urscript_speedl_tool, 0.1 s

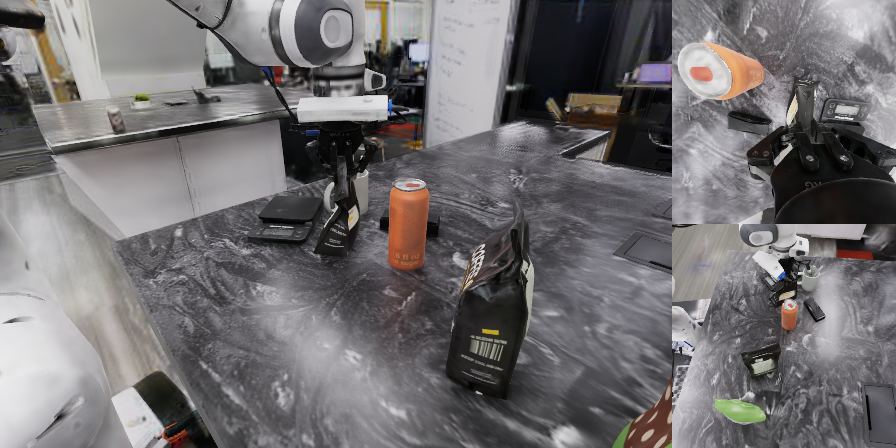R 4 252 659, 0 100 4, -100 0 6, 19. Camera 377, -2 45 89, 100 3 0

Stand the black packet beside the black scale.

speedl(in_tool([0.000, 0.000, 0.000, -0.01, 0.02, -0.01]), a=5)
rq_move(86)
